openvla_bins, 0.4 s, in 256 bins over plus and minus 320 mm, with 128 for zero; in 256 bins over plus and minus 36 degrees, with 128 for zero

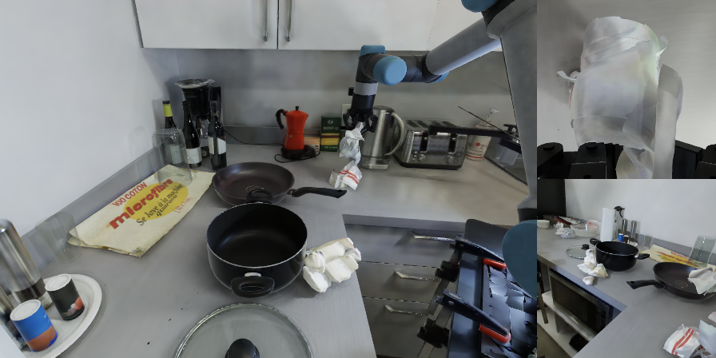R 334 -168 983, 0 85 53, 99 8 -14, 0. Camera 504, 1 -89 -45

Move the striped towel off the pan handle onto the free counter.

135 159 153 148 130 125 1
